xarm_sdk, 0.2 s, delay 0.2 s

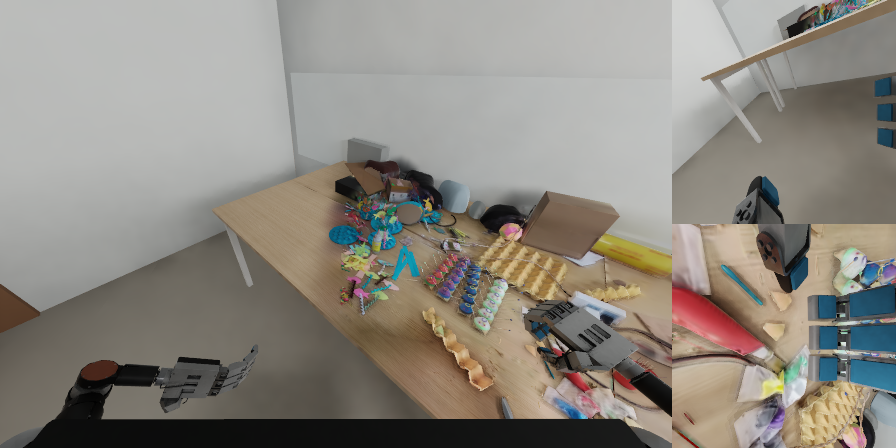R 446 -617 54, 22 -14 -97, -96 16 -24, 14, tips -98 -71 132, -87 -93 123, -63 -110 120, -37 -126 116. L 457 433 -93, 88 28 -37, 28 -96 -5, 144, tips -104 36 147, -157 205 127, -127 221 126, -94 234 127. Base. Camera 123 1 729, 81 0 -58, 0 -100 0
right.set_servo_cartesian([446.1, -617.4, 54.3, -166.2, -5.7, -101.0])
right.set_gripper_position(82)
right.move_thumb(-98.4, -70.7, 132.1)
right.move_index(-87.0, -92.7, 122.5)
right.move_middle(-62.9, -110.4, 120.0)
right.move_ring(-37.3, -125.6, 116.3)
left.set_servo_cartesian([456.9, 432.7, -92.6, -172.2, -67.8, 8.9])
left.set_gripper_position(847)
left.move_thumb(-104.2, 35.6, 147.1)
left.move_index(-156.9, 204.6, 127.0)
left.move_middle(-126.6, 221.1, 126.3)
left.move_ring(-94.5, 234.5, 126.8)
base.move(0.0, 0.0, 0.0)

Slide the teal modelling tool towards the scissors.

right.set_servo_cartesian([437.5, -629.8, 52.6, -167.9, -7.0, -100.4])
right.set_gripper_position(85)
right.move_thumb(-98.1, -71.0, 131.9)
right.move_index(-86.7, -92.3, 122.1)
right.move_middle(-62.5, -109.6, 119.3)
left.set_servo_cartesian([456.7, 432.6, -92.7, -172.2, -67.8, 9.0])
left.move_thumb(-104.5, 35.6, 147.1)
left.move_ring(-94.5, 234.6, 126.8)
